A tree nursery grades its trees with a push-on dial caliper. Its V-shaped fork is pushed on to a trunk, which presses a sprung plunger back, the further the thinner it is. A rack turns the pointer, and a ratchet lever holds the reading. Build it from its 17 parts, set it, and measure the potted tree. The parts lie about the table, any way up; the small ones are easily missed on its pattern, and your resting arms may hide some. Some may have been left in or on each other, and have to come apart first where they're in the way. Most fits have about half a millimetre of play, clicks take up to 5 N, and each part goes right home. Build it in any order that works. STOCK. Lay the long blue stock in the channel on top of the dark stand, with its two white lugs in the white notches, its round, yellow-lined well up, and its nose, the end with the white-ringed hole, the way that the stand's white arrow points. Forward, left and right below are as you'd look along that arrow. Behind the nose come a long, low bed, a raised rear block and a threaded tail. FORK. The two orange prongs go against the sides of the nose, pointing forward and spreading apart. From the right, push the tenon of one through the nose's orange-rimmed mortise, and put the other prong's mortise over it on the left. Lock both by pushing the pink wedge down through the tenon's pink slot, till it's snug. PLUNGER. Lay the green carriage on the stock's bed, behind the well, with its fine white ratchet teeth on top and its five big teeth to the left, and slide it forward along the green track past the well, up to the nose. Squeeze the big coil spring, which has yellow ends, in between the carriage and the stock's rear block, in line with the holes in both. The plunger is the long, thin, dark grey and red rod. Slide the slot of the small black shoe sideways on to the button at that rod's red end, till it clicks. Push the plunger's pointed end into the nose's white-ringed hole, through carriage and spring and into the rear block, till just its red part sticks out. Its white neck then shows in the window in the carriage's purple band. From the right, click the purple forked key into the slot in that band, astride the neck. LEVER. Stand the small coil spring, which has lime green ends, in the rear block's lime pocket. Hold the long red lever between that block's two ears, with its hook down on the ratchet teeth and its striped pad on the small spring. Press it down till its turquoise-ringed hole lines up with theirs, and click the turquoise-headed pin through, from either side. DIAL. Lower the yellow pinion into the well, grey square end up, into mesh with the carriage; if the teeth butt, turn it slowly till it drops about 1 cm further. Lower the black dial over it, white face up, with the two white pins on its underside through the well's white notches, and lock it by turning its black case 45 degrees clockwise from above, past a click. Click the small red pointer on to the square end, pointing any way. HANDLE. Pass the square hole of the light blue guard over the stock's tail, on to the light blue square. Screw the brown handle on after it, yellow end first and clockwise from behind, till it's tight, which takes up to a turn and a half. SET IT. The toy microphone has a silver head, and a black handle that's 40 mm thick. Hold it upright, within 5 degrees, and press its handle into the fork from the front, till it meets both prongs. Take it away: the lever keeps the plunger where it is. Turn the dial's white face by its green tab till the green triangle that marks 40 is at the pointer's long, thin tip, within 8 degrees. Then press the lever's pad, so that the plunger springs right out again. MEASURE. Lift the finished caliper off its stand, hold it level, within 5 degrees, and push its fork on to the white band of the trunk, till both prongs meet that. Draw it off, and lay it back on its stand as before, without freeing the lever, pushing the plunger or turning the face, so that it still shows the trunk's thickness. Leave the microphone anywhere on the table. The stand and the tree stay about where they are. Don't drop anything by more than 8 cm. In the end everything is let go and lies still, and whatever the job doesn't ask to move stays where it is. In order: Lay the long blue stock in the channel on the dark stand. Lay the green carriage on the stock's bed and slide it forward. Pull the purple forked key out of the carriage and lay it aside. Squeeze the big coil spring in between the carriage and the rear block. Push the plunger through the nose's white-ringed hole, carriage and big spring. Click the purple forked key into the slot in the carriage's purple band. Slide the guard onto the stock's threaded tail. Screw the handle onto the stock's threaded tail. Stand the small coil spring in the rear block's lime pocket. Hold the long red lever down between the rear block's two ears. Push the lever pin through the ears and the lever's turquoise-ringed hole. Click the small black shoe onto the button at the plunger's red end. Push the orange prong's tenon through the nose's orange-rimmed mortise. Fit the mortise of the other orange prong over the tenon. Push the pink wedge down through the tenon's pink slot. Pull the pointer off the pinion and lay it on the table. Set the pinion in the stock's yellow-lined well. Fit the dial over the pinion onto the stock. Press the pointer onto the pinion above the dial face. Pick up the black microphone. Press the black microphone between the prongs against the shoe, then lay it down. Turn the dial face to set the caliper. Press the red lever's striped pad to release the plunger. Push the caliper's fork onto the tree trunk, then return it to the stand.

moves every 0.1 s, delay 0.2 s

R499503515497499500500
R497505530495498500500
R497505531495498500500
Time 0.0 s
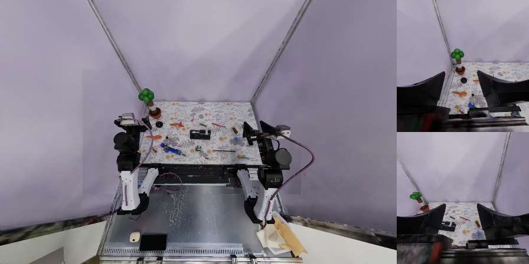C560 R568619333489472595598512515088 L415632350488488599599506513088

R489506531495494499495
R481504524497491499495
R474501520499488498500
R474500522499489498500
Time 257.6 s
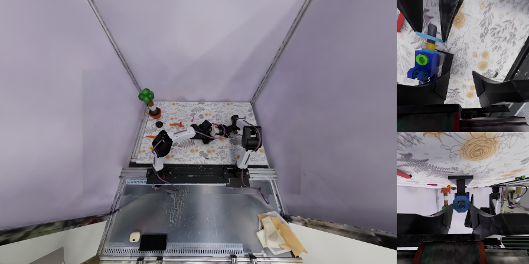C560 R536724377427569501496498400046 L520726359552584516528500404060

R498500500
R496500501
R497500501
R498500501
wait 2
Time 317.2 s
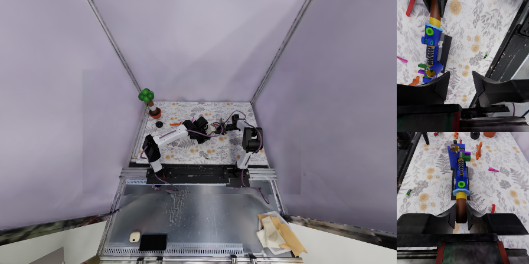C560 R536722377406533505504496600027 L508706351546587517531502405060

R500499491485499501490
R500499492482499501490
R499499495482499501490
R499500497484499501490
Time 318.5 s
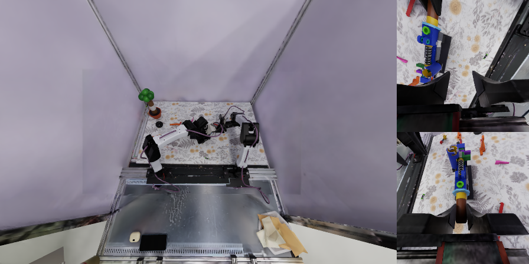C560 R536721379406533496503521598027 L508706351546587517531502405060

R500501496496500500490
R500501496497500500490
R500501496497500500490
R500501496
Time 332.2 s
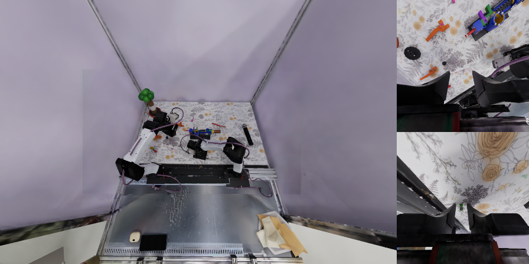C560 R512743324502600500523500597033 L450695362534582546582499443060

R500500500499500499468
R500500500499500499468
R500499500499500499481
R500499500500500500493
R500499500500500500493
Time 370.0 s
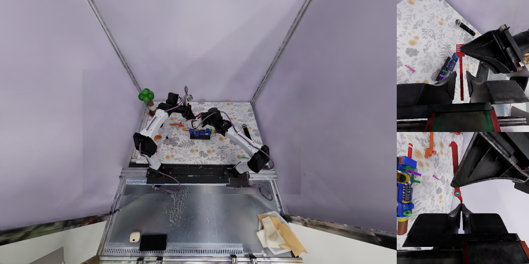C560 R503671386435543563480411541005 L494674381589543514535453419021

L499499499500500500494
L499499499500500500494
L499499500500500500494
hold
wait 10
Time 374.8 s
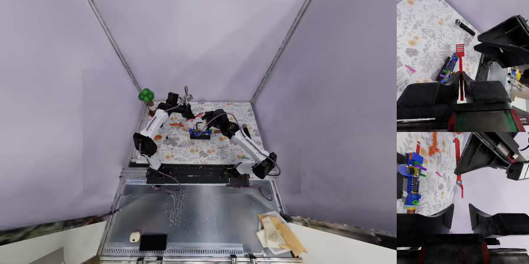C560 R511667378436544563481412543046 L494673381589543514535453419007

R524521488482522507500
R525522486481524507500
R524523485480524508500
R523523484480524508500
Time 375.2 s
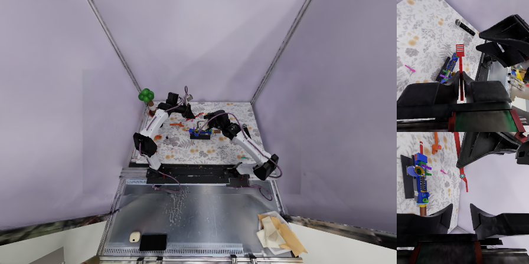C560 R516669376442548566493416554049 L494673381589543514535453419007

R524523485481525508500
R524523484482526508500
R525522484482526508500
R526522484483527508500
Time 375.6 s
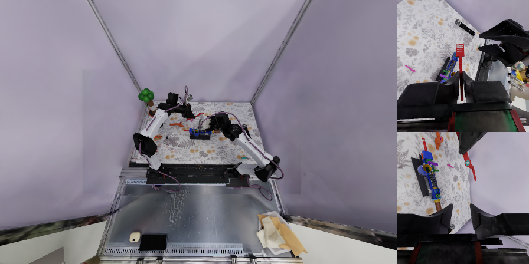C560 R522674372451554568511426567049 L494673381589543514535453419007

R526522485483527508500
R526521485484527509500
R526521485484527509500
R526521485485528509500
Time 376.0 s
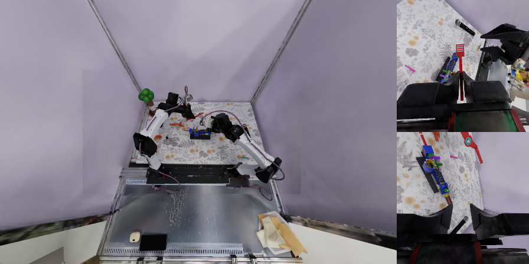C560 R528678368461561569532439572049 L494673381589543514535453419007

R527520485486528508500
R527521485486529508500
R528521485486529508500
R528520486487529508500
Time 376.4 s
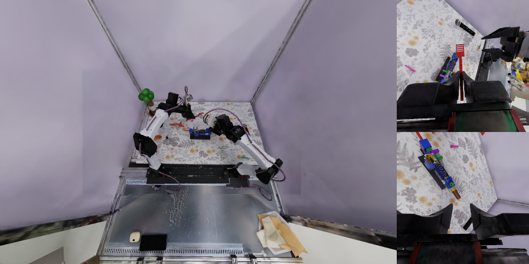C560 R534682363469567568552452571049 L494673381589543514535453419007

R528520486487529508500
R527519485488529508500
R526519485488529507500
R526519485489529507500
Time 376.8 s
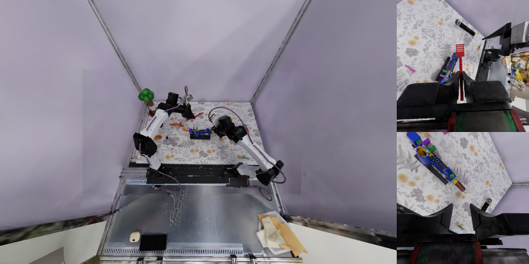C560 R540686360478572566571466561049 L494673381589543514535453419007

R525518486489528506500
R524517487490526505500
R521514489492523504500
R516511492494517502500
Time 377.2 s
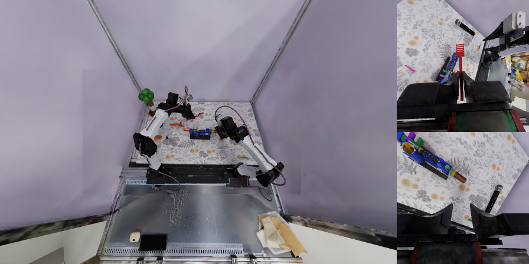C560 R546690356487577562586478545049 L494673381589543514535453419007

R514510492495514501500
R513509494496513500500
R514510493495514500500
R515510493495514500500
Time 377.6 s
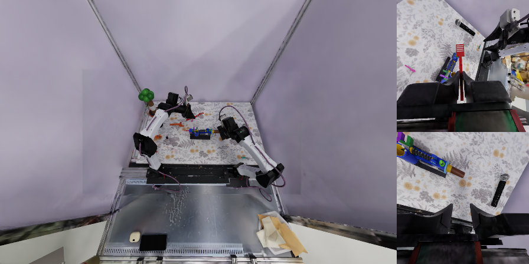C560 R549692354491580560593485534049 L494673381589543514535453419007

R515510493495514500500
R513509494496512499500
R511507495497509499500
R509506497498507498500
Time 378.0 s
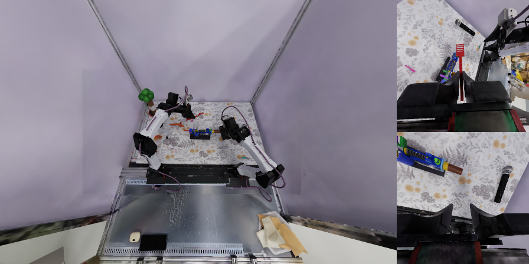C560 R551694352494581558596489526049 L494673381589543514535453419007

R508505498498506497500
R507505498498505497500
R507505498498504497500
R506504499498503497500
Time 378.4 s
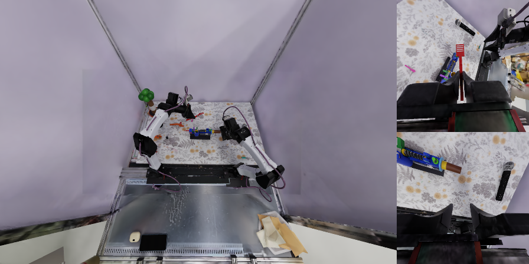C560 R552694352495582558597490523049 L494673381589543514535453419007

R505504499498502497500
R503503500499502498500
R502503501
hold
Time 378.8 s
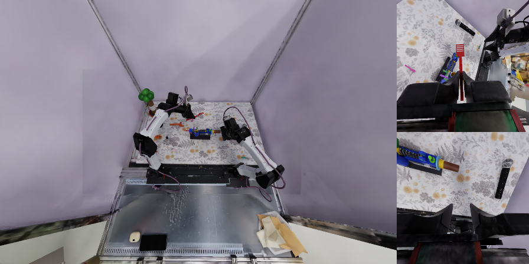C560 R553695351498582557597489520049 L494673381589543514535453419007

hold
hold
hold
hold
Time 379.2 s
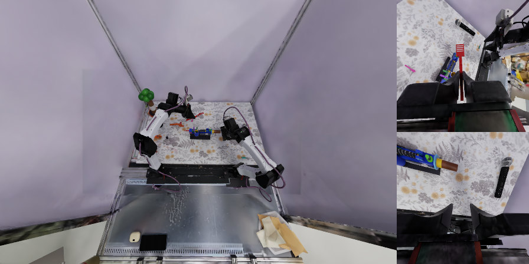C560 R554695351499583556597488519049 L494673381589543514535453419007

R505503497498506502500
R511507493496513505500
R516511489494520507500
R518513486493523508500
R517512484494524509500
R517510483495524510500
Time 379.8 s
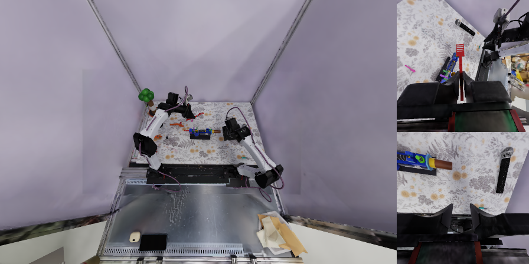C560 R557698351504585553599491507049 L494673381589543514535453419007

R516510482495524510500
R515510482495524510500
R513511482494523510500
R513511482494523510500
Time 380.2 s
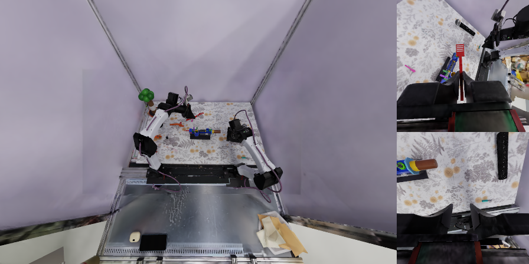C560 R564702347512588547598497481049 L494673381589543514535453419007

R513511482495524510500
R512511482495524510500
R512511482495524510500
R512511483495523510500
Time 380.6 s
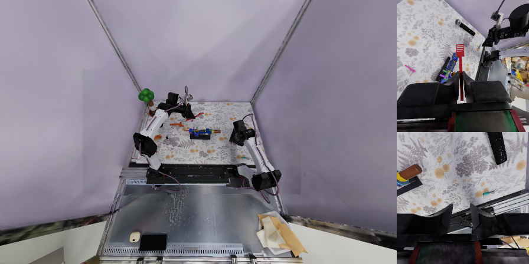C560 R570706343517591539590501457049 L494673381589543514535453419007

R512512483496523510500
R511512482496523509500
R511511483497523509500
R511510484497524509500
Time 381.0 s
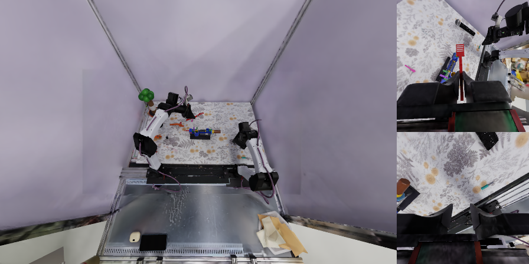C560 R577710339520593530575504434049 L494673381589543514535453419007

R511511484496524508500
R511511484496524508500
R511511484496524508500
R511512484497524508500
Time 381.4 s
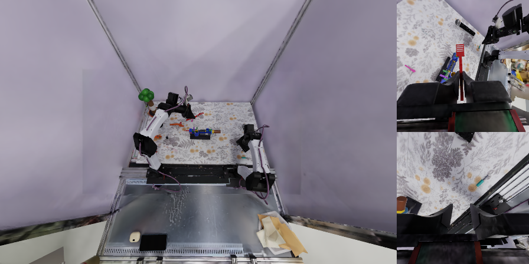C560 R583714336522595521555506417049 L494673381589543514535453419007

R511512484497524507500
R510512485497524507500
R511512486497524507500
R512512487497524507500
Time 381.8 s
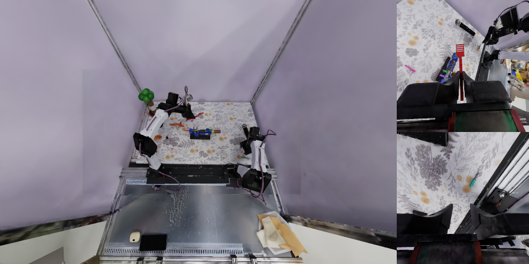C560 R589718331523597512531504405049 L494673381589543514535453419007

R513513490498523506500
R512512494500520504500
R508508499501514503500
R503510500501508503500
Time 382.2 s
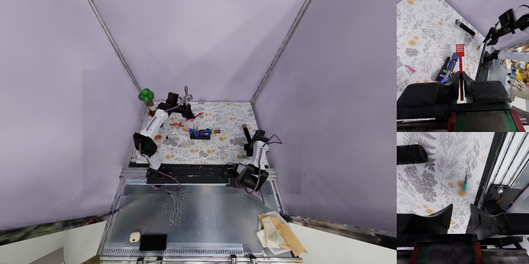C560 R595722327521598502505501400049 L494673381589543514535453419007

R500511500501504503500
R497512499500502503500
R497510500500501503500
R497509501
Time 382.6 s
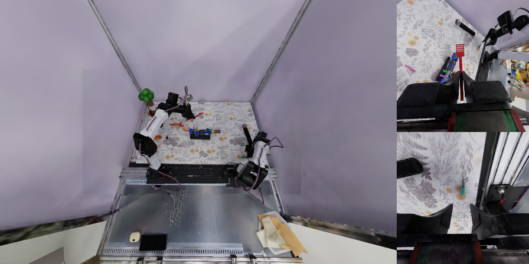C560 R597725325520598499494500400049 L494673381589543514535453419007

R497509500
R497509499500501503500
R497507500
R497504501
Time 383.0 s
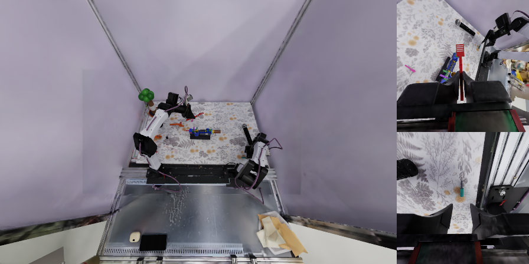C560 R597728325520598498493499400049 L494673381589543514535453419007

R497502502
R497501501
R496500501
R496500501
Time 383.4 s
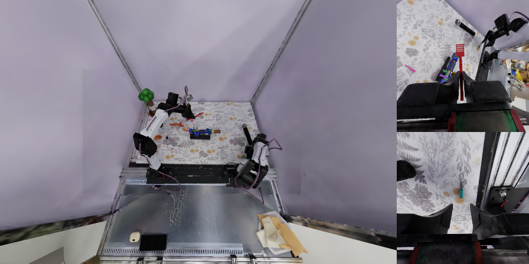C560 R597730324519598497493499400049 L494673381589543514535453419007

R495500501
R496500501
R496500500
R497500500
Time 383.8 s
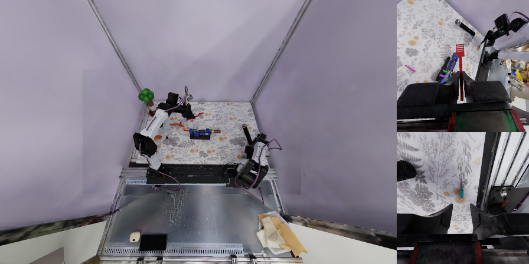C560 R597730325519598498492499400049 L494673381589543514535453419007

R498500499
hold
hold
hold
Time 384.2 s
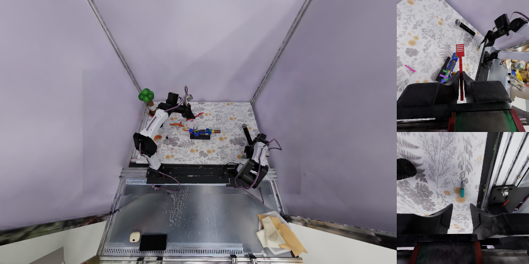C560 R596730325518598499492500400049 L494673381589543514535453419007

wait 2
R502507502500500499490
R505514505501499497490
R505520505501499497487
R506521506501499496494
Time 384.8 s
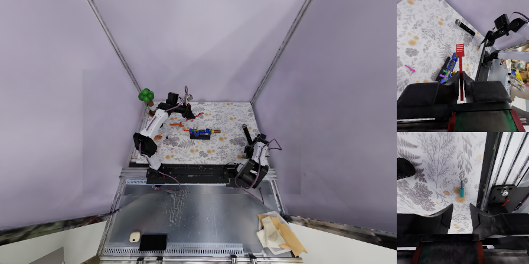C560 R596731325517599498492499400044 L494673381589543514535453419007

R508514507502499496500
R509511507502500496500
R510509507502500496500
R509509506502500496500
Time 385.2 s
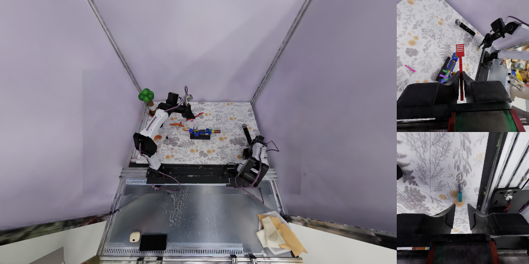C560 R595737324516599496493497400035 L494673381589543514535453419007

R507509504501500496500
R507509503501500496500
R506509502501500497500
R507509501
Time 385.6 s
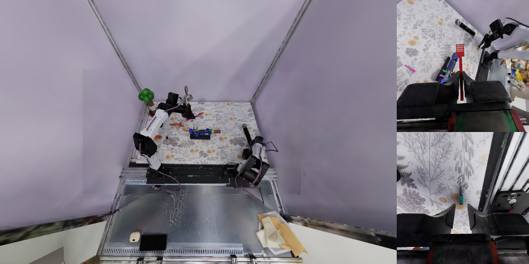C560 R596740324516599496493498400035 L494673381589543514535453419007

R507507501500500497500
R507504503500500497500
R507502503501500497500
R507500503501500497500
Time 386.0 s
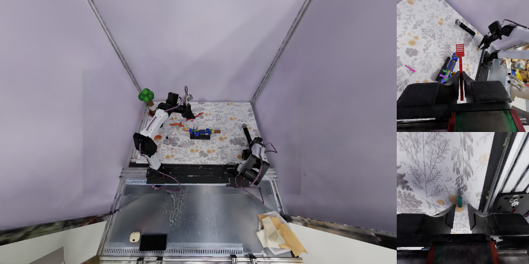C560 R595742324515599496493497400035 L494673381589543514535453419007

R507500503501500496500
R507499503501500497500
R507500503501500497500
R506500502501500497500
R506499501
